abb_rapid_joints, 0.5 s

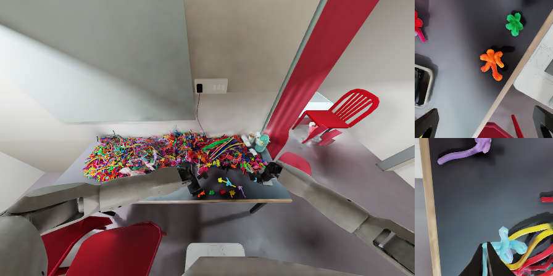R joints -19 -50 46 89 21 -21 66, 486 -289 97, 0 17 -98, 100 3 1, 4. L joints 53 52 -94 -104 58 53 -1, 443 141 134, 10 -17 -98, -87 -49 -1, 89. Torso joints -135. Base. Camera 157 61 899, 69 1 -73, 0 -100 -1
T_ROB_R: MoveAbsJ [-18.8,-50.3,46.2,89.4,20.9,-21.4,65.5], vmax, fine, tool0;
T_ROB_R: g_MoveTo 3.8;
T_ROB_L: MoveAbsJ [52.7,51.6,-94.4,-104.3,57.5,53.3,-1.5], vmax, fine, tool0;
T_ROB_L: g_MoveTo 88.7;
Set_torso [-135.0];
Set_base [0.0,0.0,0.0];

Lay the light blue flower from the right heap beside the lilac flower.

T_ROB_R: MoveAbsJ [-13.0,-49.3,48.3,91.0,21.6,-23.8,60.1], vmax, fine, tool0;
T_ROB_R: g_MoveTo 0.3;
T_ROB_L: g_MoveTo 90.0;
Set_base [-0.1,0.0,0.0];
